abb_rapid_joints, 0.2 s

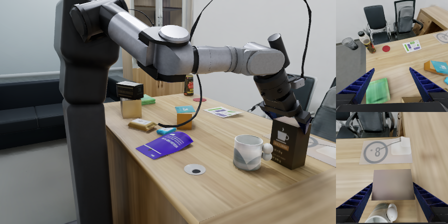R joints -29 -64 5 -65 -72 55 -104, 510 -538 133, 64 1 -77, 0 -100 0, 103. L joints -14 47 29 -130 58 88 83, 438 325 305, 77 -20 -61, -25 -97 0, 103. Camera -227 -1045 427, 45 84 -29, 88 -48 0
T_ROB_R: MoveAbsJ [-28.7,-64.5,5.3,-64.6,-72.1,54.9,-104.4], vmax, fine, tool0;
T_ROB_R: g_MoveTo 102.7;
T_ROB_L: MoveAbsJ [-14.0,46.7,28.7,-130.4,58.2,88.5,83.5], vmax, fine, tool0;
T_ROB_L: g_MoveTo 103.4;

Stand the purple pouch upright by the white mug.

T_ROB_R: MoveAbsJ [-29.2,-68.7,3.4,-68.4,-73.9,60.1,-99.4], vmax, fine, tool0;
T_ROB_R: g_MoveTo 103.4;
